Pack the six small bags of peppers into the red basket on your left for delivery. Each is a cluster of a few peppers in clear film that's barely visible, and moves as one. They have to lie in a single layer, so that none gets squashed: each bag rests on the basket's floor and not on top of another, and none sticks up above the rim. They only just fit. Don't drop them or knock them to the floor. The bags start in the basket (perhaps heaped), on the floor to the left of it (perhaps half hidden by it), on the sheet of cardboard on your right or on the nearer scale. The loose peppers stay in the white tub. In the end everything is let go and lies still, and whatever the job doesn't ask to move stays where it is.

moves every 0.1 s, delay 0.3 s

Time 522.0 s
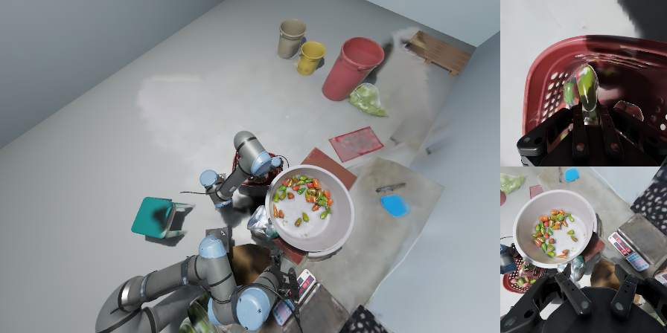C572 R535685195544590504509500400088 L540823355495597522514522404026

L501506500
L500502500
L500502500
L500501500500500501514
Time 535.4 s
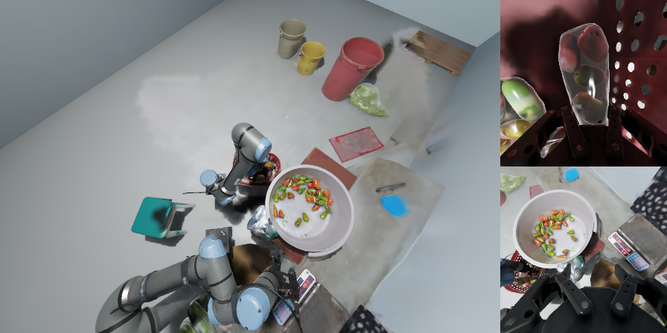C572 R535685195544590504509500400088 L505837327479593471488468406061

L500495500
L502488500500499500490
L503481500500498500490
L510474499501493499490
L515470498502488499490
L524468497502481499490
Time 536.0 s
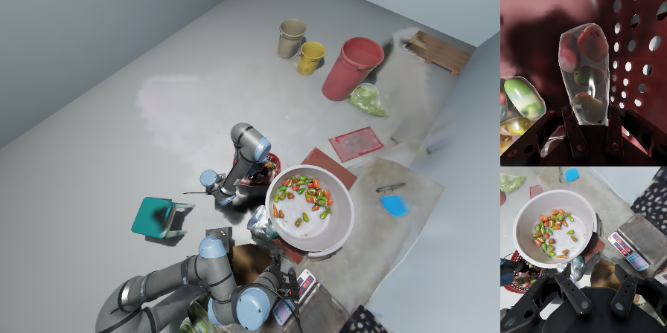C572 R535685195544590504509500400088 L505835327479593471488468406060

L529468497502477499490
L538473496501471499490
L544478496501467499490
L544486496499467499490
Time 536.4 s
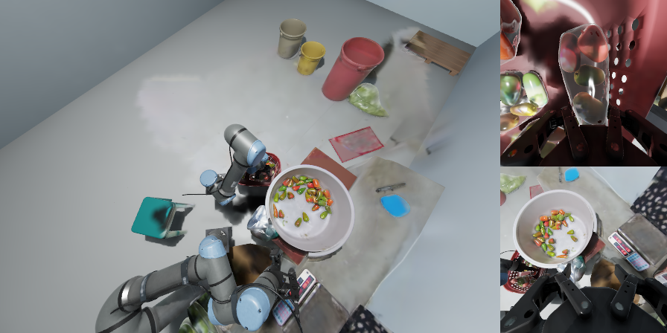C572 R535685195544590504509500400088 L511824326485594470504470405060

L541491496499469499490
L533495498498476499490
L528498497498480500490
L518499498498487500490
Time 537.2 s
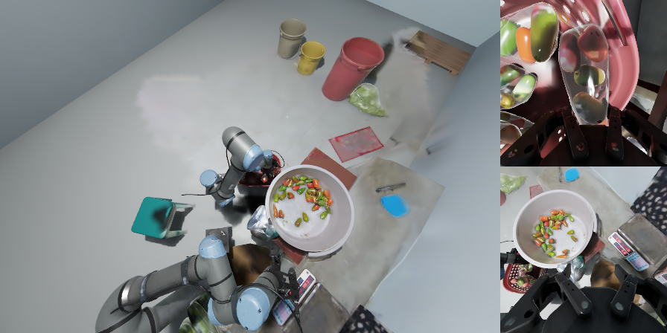C572 R535685195544590504509500400088 L535816324506593465560468426060

hold
hold
hold
hold
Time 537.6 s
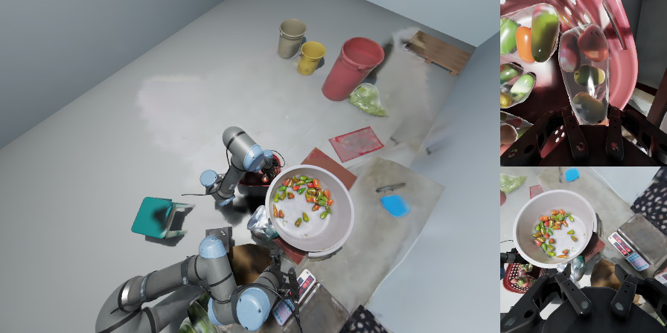C572 R535685195544590504509500400088 L536816324507593465562468428060

L501500499498499500490
L501503499
L501506499497499501490
L501515500498499502490
L501521500497499501490
L500529500
L500531500
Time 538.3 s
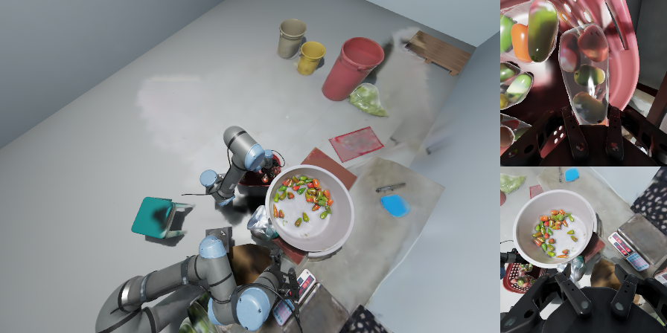C572 R535685195544590504509500400088 L537818323507592462563466430060

L500530500
L500526500
L500519500
L501514501
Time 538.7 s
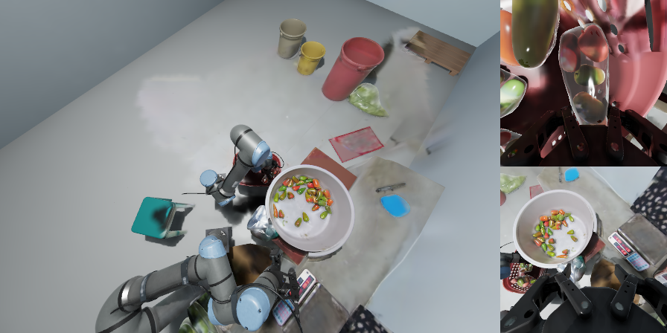C572 R535685195544590504509500400088 L537828323507592460563465431060

L500508501
L500505500
hold
hold
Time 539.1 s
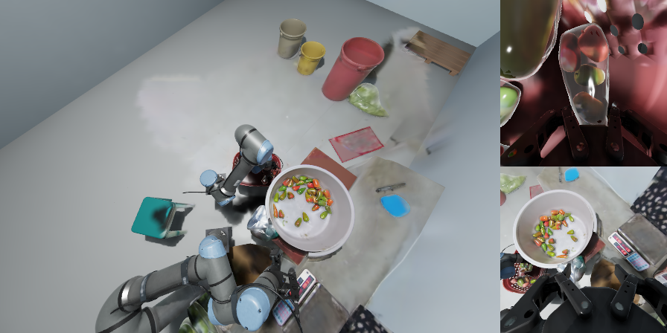C572 R535685195544590504509500400088 L537835323507592460563465431060

L500500500500500501514
L500500500500500501513
L500500500500500500513
L500499500500500500507
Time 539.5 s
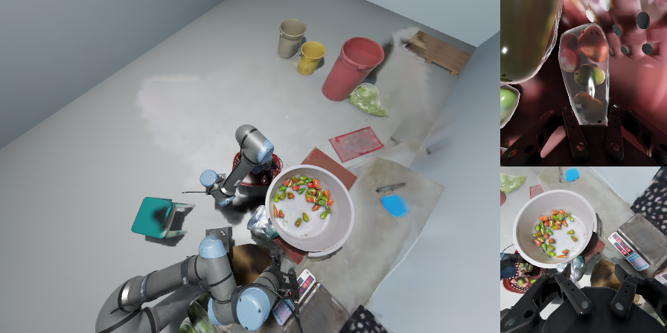C572 R535685195544590504509500400088 L537835323507592460563465431060

hold
hold
hold
hold
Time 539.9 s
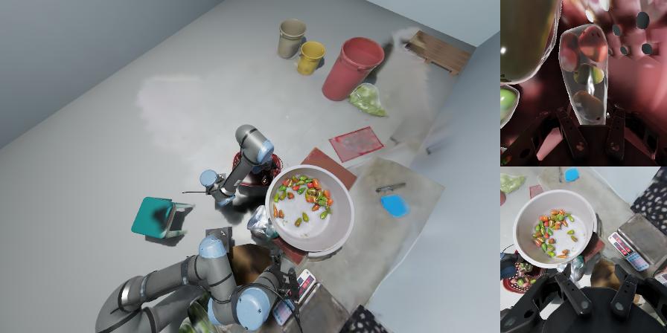C572 R535685195544590504509500400088 L536835323506591460563466431073

L501498502
L501496502
L499489505
L498484507501501499500
L494475511502505498500
L492471513503509496500
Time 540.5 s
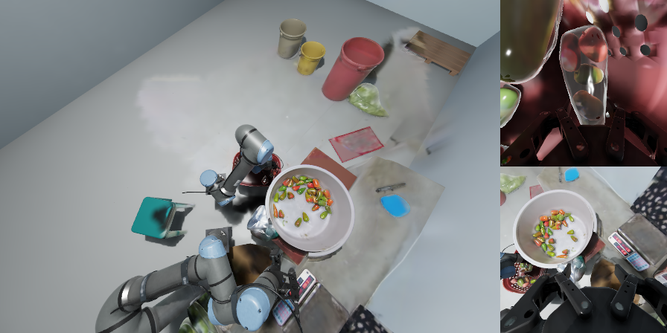C572 R535685195544590504509500400088 L537834324506592460563466431073

L485465518505516495500
L481464521506520493500
L472465525509527492500
L467468527509530491500
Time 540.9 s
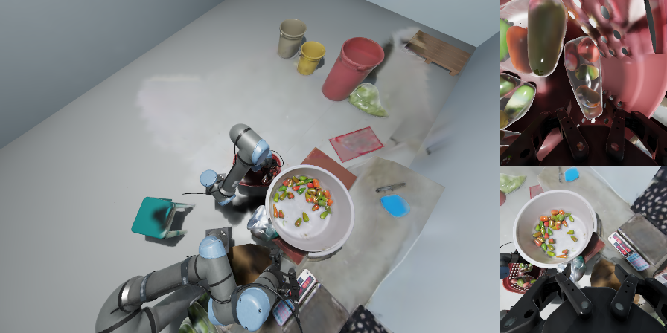C572 R535685195544590504509500400088 L535824329506593463555466423073

L459474529511534491500
L456477531510535492500
L451482533511536493500
L449484534511537494500
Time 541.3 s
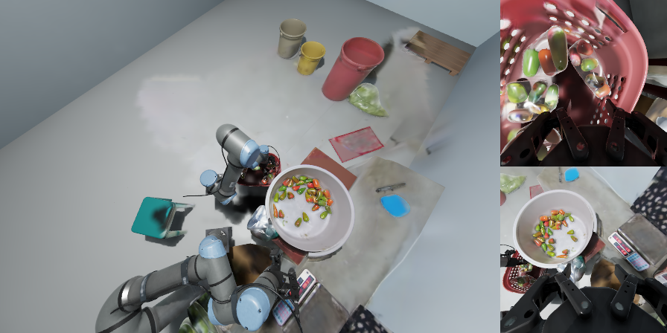C572 R535685195544590504509500400088 L525813337505596471525471408073

L447488534510537495500
L448491534510537496500
L450497533510537497500
L451501531510537498500
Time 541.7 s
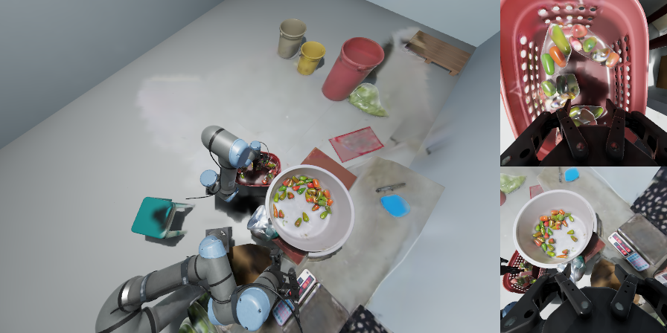C572 R535685195544590504509500400088 L505806351503599484472486405073

L457506527508534499500
L462508523507530500500
L472510516506524501500
L478510512505520501500
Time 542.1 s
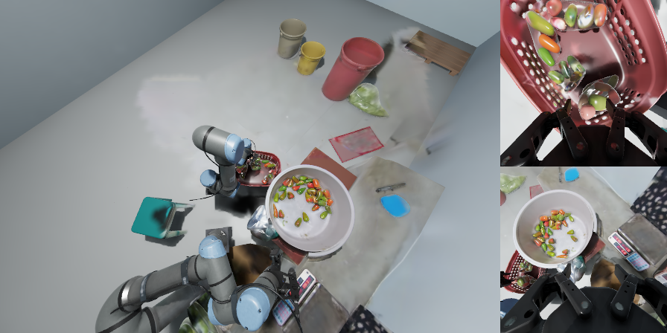C572 R535685195544590504509500400088 L490805361501600495436497423073

L488508506503513501500
L492507503501508501500
L497504499
L498503498
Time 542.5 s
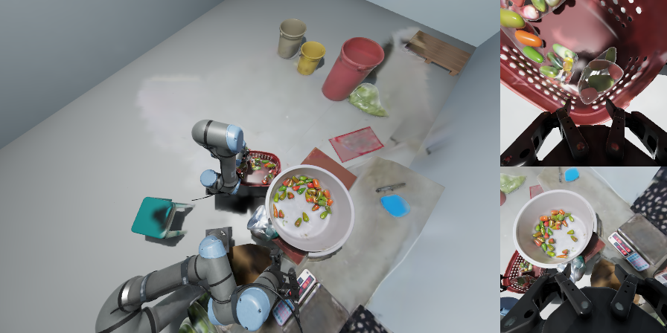C572 R535685195544590504509500400088 L480808368500600502416502445073

L499502498
L499501499
hold
hold
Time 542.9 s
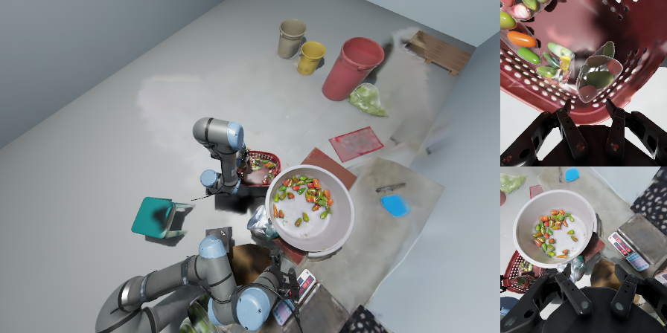C572 R535685195544590504509500400088 L479809369500600503414501449073

hold
hold
L500502500500501499500
L500505501
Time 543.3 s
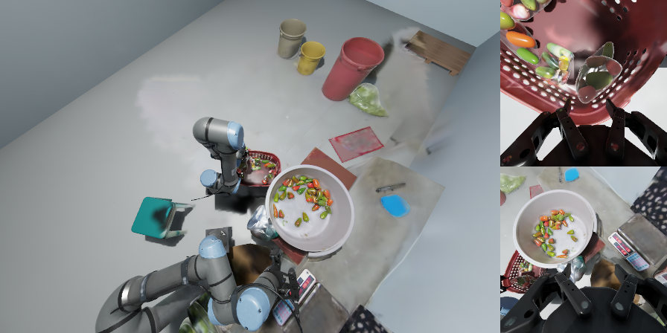C572 R535685195544590504509500400088 L479809368500600503414501449073

L501511501500502498500
L501516500
L501520500
L500521499
L501518500
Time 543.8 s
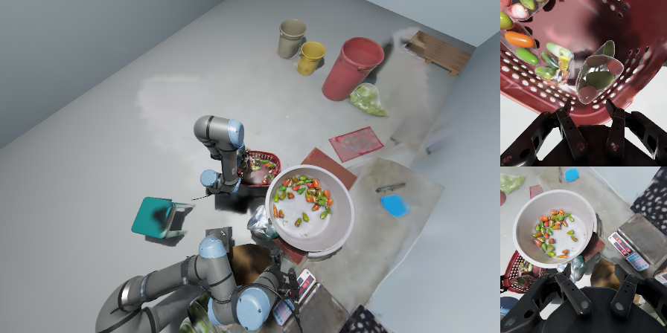C572 R535685195544590504509500400088 L479811369501600503413502451073

L501515501
L501509501
L501506500
L501502500
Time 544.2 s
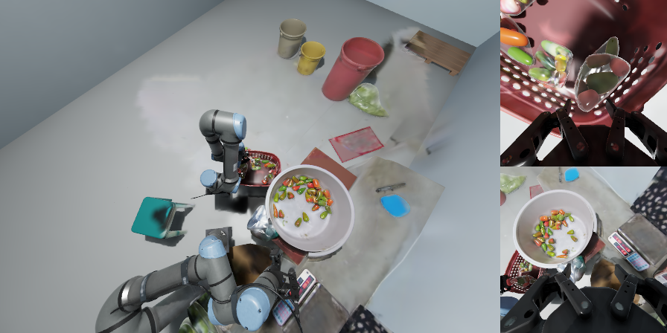C572 R535685195544590504509500400088 L479818369501600503413503451073

hold
L501501500500501500460
L501501500500501500460
L501500500500501500460
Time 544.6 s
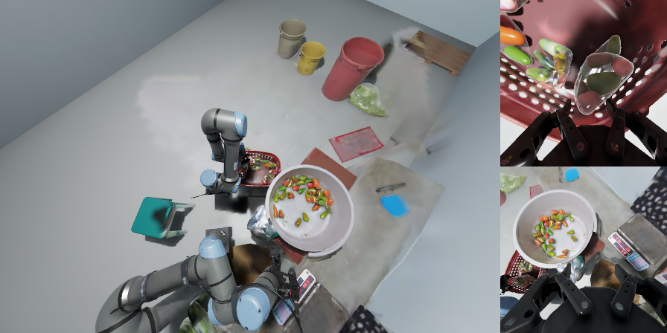C572 R535685195544590504509500400088 L479820369501600503413503451073

L500500500500500500460
L500500500500500500460
L500500500500500500460
L500500500500500500460
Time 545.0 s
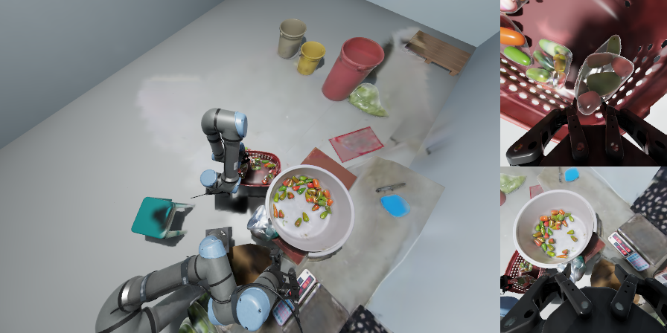C572 R535685195544590504509500400088 L479820369501600503413503452047

hold
L500497500
L500495500
L502487499
L505482497500502500490
L515476491500506500490
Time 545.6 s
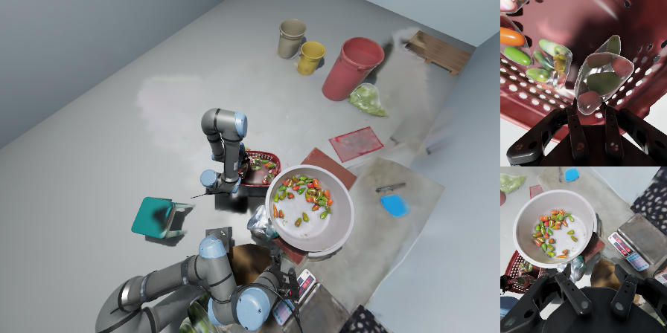C572 R535685195544590504509500400088 L479819369501600503413503452047

L523475487499510500490
L537475479499516501490
L546476477499519501490
L558483470499524501490
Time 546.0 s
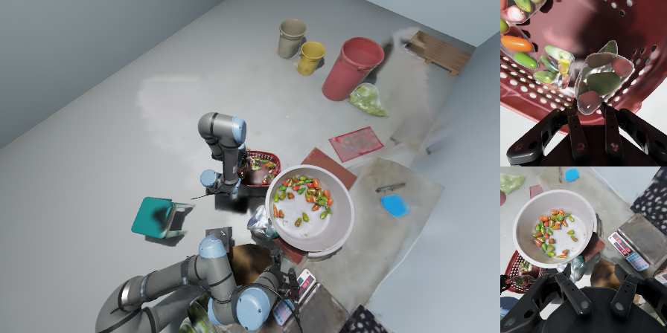C572 R535685195544590504509500400088 L484812366501600502410502457047

L562488468499526501490
L561494468498526501490
L556496470498524501490
L544499477498518500490
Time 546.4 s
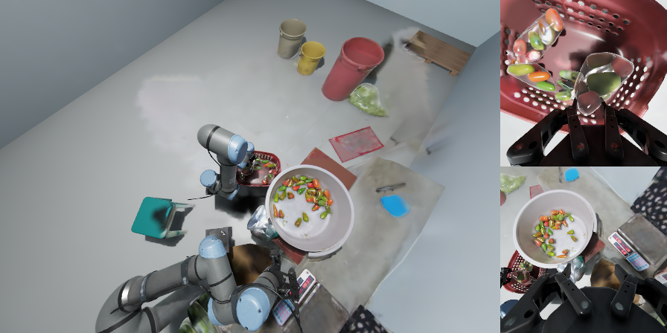C572 R535685195544590504509500400088 L503806356501600500401501483047

L536500480499515500490
L521500488499509500490
L514500492500506500490
L505500497
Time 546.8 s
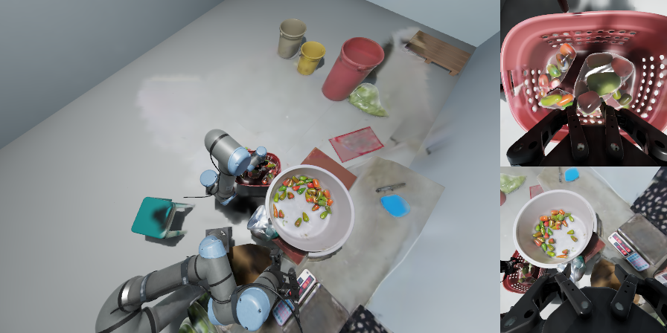C572 R535685195544590504509500400088 L519805348500600498400500507047

L503501498
L500500500
hold
hold
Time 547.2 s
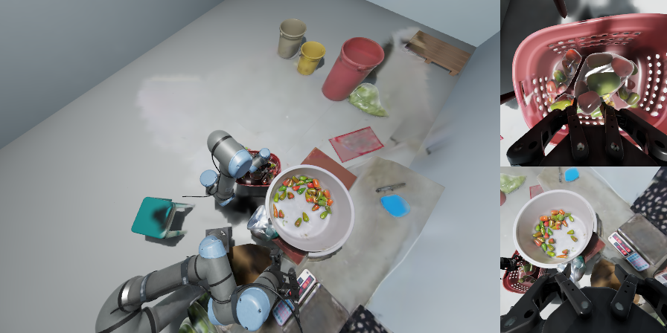C572 R535685195544590504509500400088 L524805345500600498401500514047

hold
L500500501499500501490
L500500501497501501490
L501503501496501500490
L501506501496501500490
L501515501497500500490
L501522501497501500490
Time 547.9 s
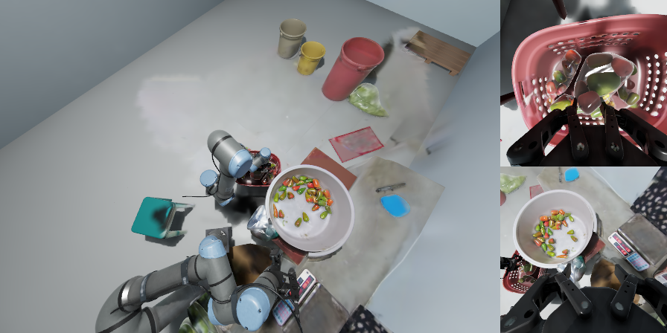C572 R535685195544590504509500400088 L524805345499600495401500515047

L500531500
L500534500
L500535500
L500534500
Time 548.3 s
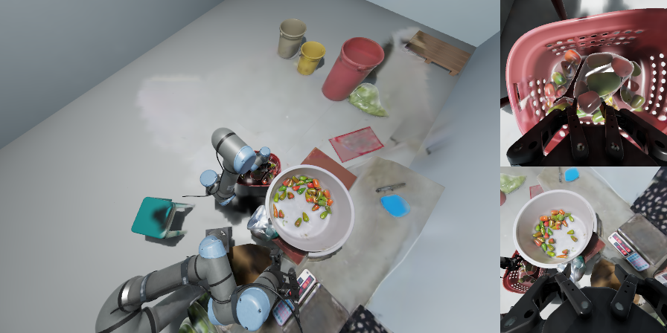C572 R535685195544590504509500400088 L524810346499600492401501515047

L500530500
L500527500
L500519500
L500515500
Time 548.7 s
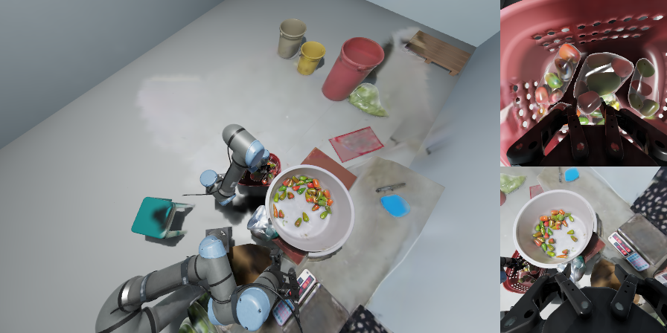C572 R535685195544590504509500400088 L524822346499600492401501516047

L500508500
L500506500
L500502500
hold
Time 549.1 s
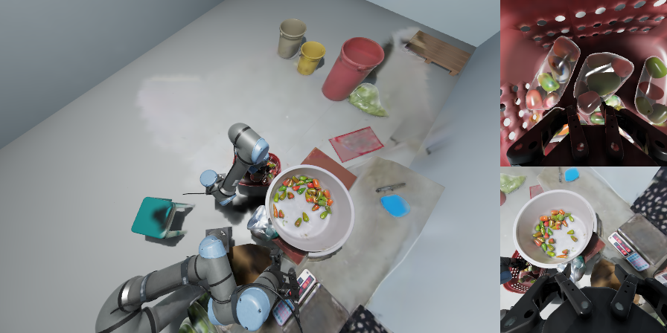C572 R535685195544590504509500400088 L524829346499600492401501516047

L500501500499499500514
L500501500499499500513
L500501500500500500513
L499500500500500500507
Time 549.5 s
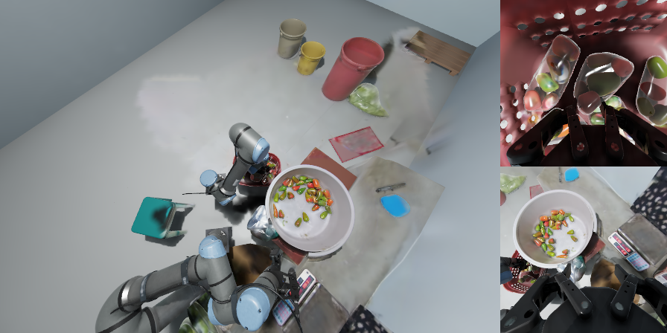C572 R535685195544590504509500400088 L524830346499600492401501516047

hold
hold
hold
hold
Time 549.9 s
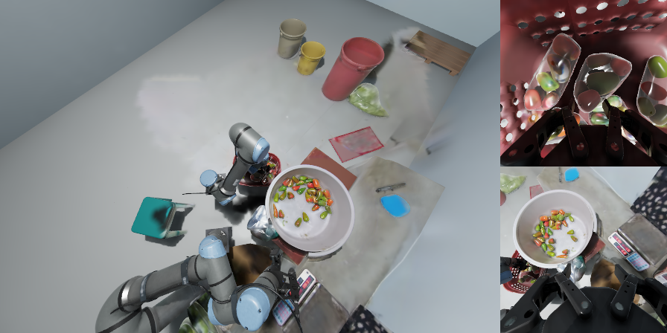C572 R535685195544590504509500400088 L524830346500600491401501515059

L500497500
L500495500
L499486501
L498479502501500501500
L489472504501500502500
L480472505502500504500
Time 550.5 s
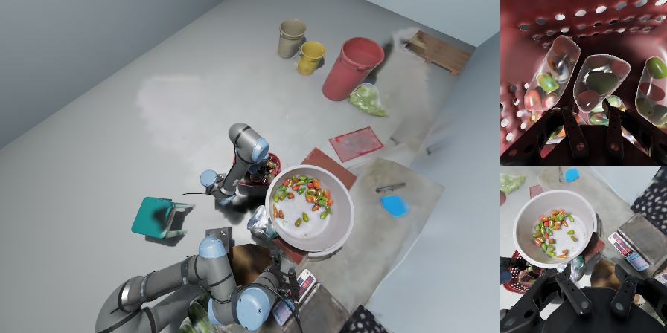C572 R535685195544590504509500400088 L524829346499600491401501515059

L465476506502499505509
L457481507502499506509
L444496507502499507516
L439508507503499508508
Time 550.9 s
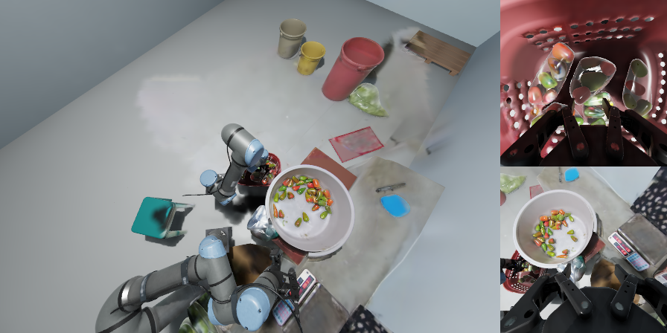C572 R535685195544590504509500400088 L519820347496600492401497515060

L442521506503499508512
L448525505503499507505
L462525503502500505507
L470522502501500504500
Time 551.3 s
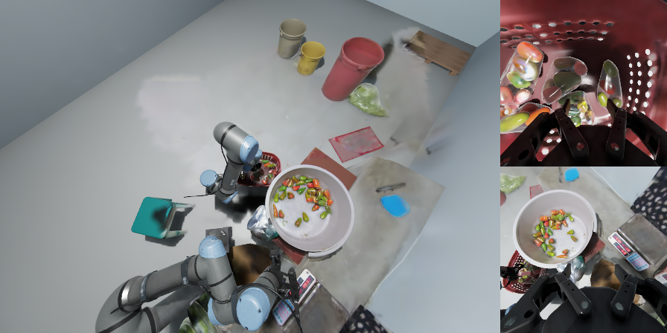C572 R535685195544590504509500400088 L500819349488599495402488513076

L484515501
L489510500
L496504500
L498502500
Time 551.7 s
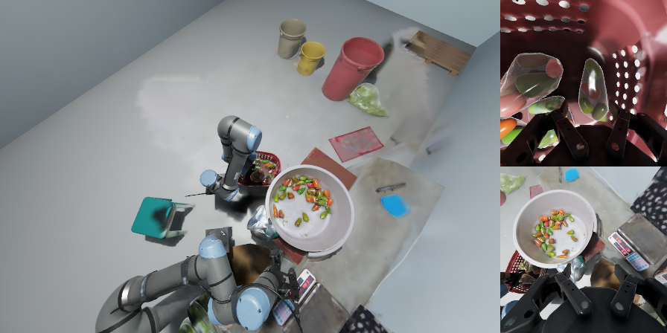C572 R535685195544590504509500400088 L485828350481598497402482512083

hold
hold
L500503500
L500506500
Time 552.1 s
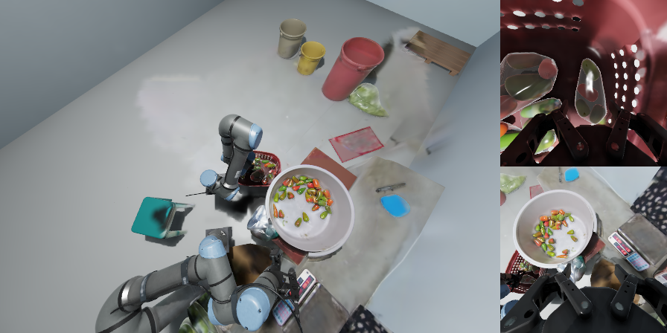C572 R535685195544590504509500400088 L484829350481598497402481512083

L499512500
L498516501
L497520500
L496521501
L496519500
L497516501
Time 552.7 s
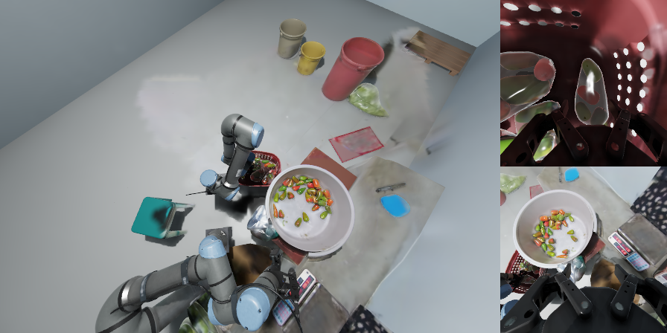C572 R535685195544590504509500400088 L484834350481598497403481512083

L499510500
L499506501
L500502501
hold
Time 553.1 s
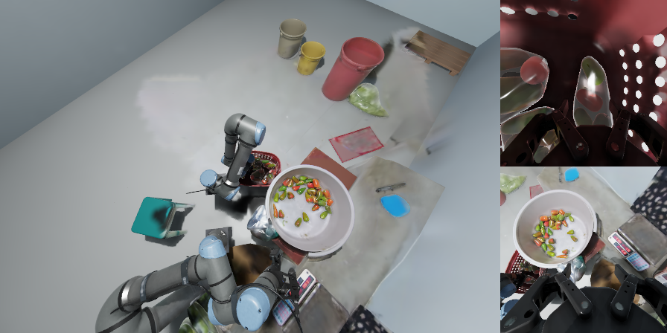C572 R535685195544590504509500400088 L483840350481598497403481512083

L500500501501500500460
L500500500500500500460
L500500500500500500460
L500500499500501500460
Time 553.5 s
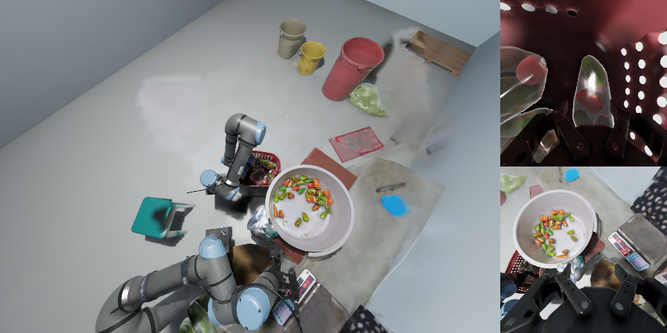C572 R535685195544590504509500400088 L483840350481598498403481512082

L501500501500500500460
L501500501500500500460
L500500500500500500460
hold
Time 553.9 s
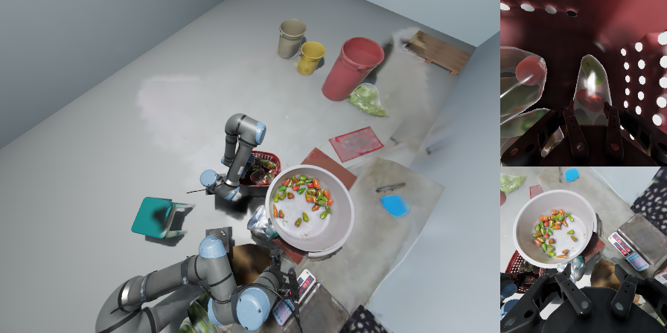C572 R535685195544590504509500400088 L483840350481598498403481513056

hold
hold
hold
L499498499
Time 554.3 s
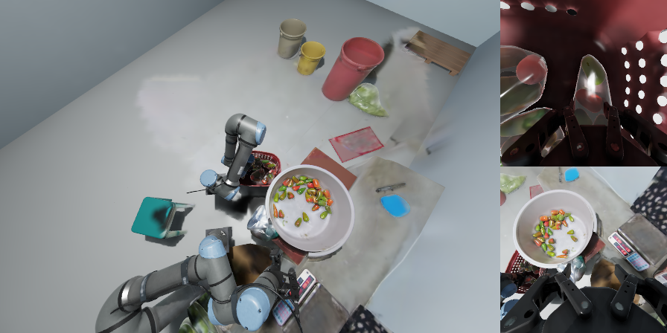C572 R535685195544590504509500400088 L483840350481598498403481513056

L499496499
L499490502500504500490
L500486506500507500490
L499482510501514499490
L498482513501518499490
L497483516501524499490
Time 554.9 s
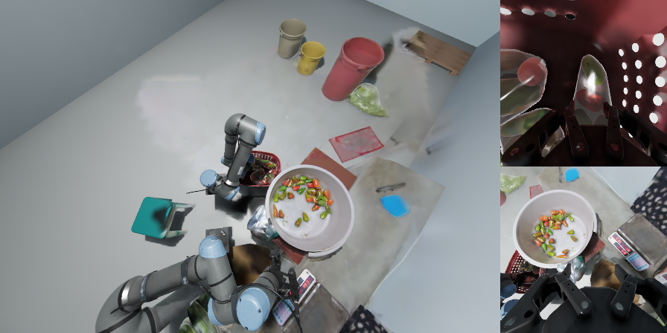C572 R535685195544590504509500400088 L482839350481598498403481515056

L497485518501526500490
L497490516501524500490
L497493515501521500490
L498497511501515500490
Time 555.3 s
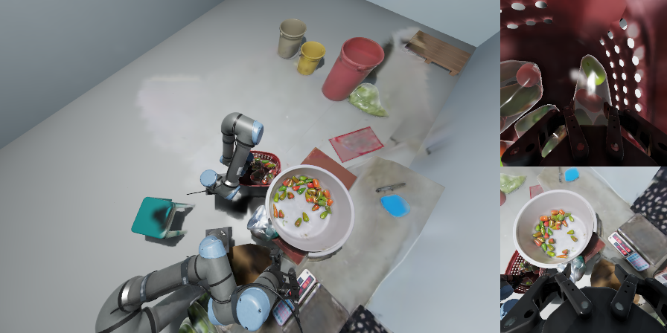C572 R535685195544590504509500400088 L481832355482598504411482542056

L498499507501511500490
L499500503500505500490
L499500502
hold
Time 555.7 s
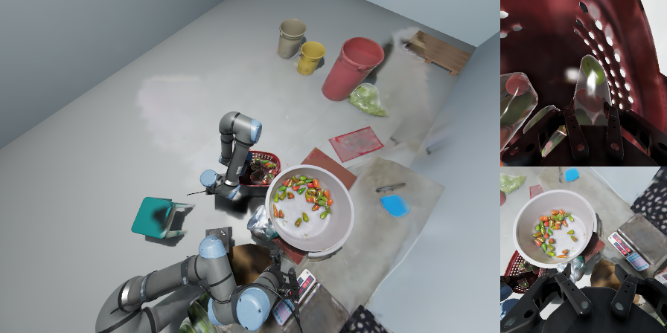C572 R535685195544590504509500400088 L481831359483598508421482559056

L501499502
L501499502
L501499502
L501499502
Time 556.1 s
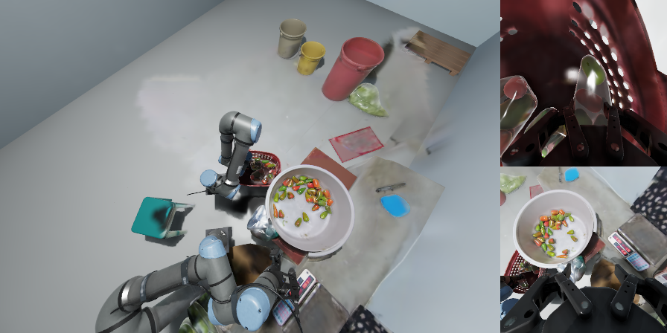C572 R535685195544590504509500400088 L480831359483598508423482561056

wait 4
L500503500
L499505500
L499510500
L498513500
L499516499
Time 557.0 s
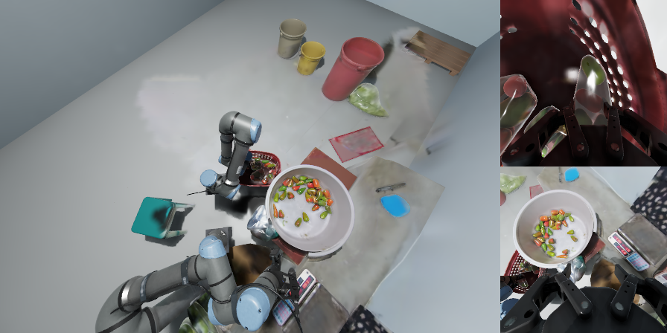C572 R535685195544590504509500400088 L481831360483598509423482561056

L499517499
L500515499
L500512499
L500507499
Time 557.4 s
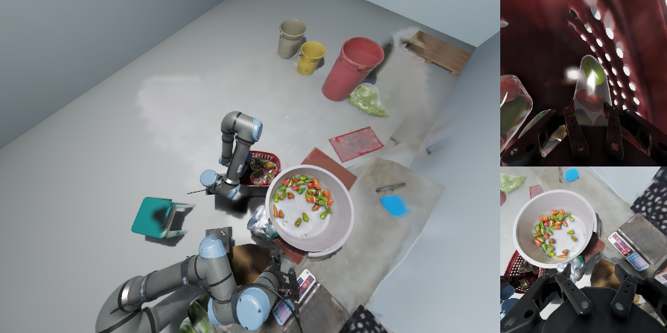C572 R535685195544590504509500400088 L480836360483598509423482561056

L500504499
L500502499
hold
L500501499500500500514
